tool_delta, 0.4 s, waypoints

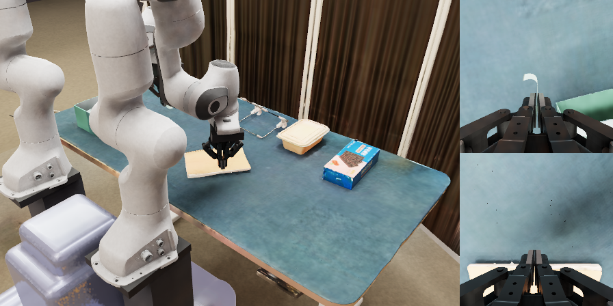R -22 733 1105, -1 100 5, -98 0 -21, 1. L -237 671 1421, 0 100 0, -81 -1 -59, 2. Camera 807, 0 53 85, 100 0 0

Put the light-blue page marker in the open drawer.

R500500500500500500499 L368599501500500484498
